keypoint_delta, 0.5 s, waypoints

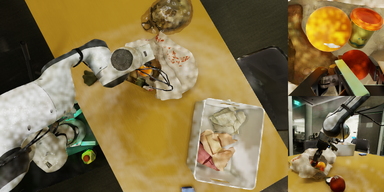R -12 807 251, 16 94 31, -91 1 42, 41. Camera 886, 1 100 7, 100 -1 0

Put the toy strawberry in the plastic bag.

R511535518512499499483498509
